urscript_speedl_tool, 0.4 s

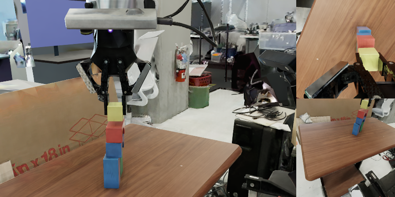R -60 166 591, 1 100 0, -100 1 2, 29. Camera 315, 0 24 97, 100 0 0

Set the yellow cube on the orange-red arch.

speedl(in_tool([-0.001, 0.001, 0.008, 0.00, 0.00, 0.00]), a=5)
rq_move(255)
